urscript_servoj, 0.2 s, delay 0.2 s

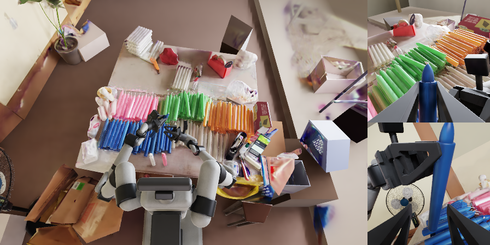R joints -8 30 -41 -86 65 -16 -64, 433 37 197, 20 88 44, 90 2 -44, 47. L joints 8 36 -8 -140 21 35 -28, 479 42 263, 61 -74 -27, -78 -63 -4, 22. Camera -158 -49 1376, 48 -2 -88, 0 -100 2
servoj([-0.1439, 0.5315, -0.7214, -1.5001, 1.1313, -0.2708, -1.1245]) # right
rq_move(123) # right
servoj([0.1341, 0.6280, -0.1367, -2.4438, 0.3581, 0.6172, -0.4863]) # left
rq_move(193) # left

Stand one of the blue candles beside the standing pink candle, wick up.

servoj([-0.1467, 0.5052, -0.7064, -1.4734, 1.1461, -0.2619, -1.1450]) # right
rq_move(118) # right
servoj([0.1065, 0.6654, -0.1556, -2.4327, 0.3904, 0.5607, -0.4958]) # left
rq_move(223) # left
